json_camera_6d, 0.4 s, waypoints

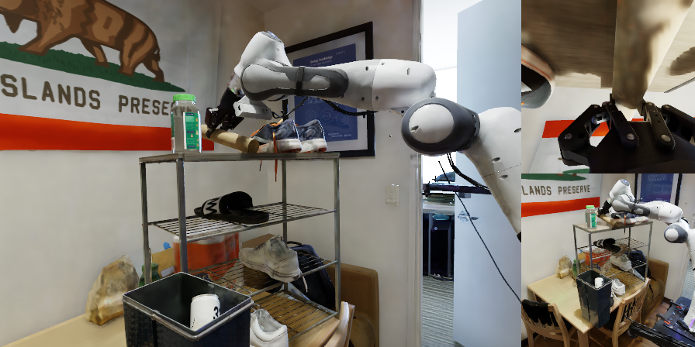R -149 -127 957, -52 68 52, -68 4 -73, 40. Camera 606, -2 -100 -4
{"arm": {"position": [-0.149, -0.127, 0.957], "rotation": [0.518, 0.734, -0.440, -0.681, 0.043, -0.731], "gripper": 0.040}}

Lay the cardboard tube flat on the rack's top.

{"arm": {"position": [-0.162, -0.085, 0.973], "rotation": [0.546, 0.690, -0.474, -0.688, 0.047, -0.724], "gripper": 0.000}}
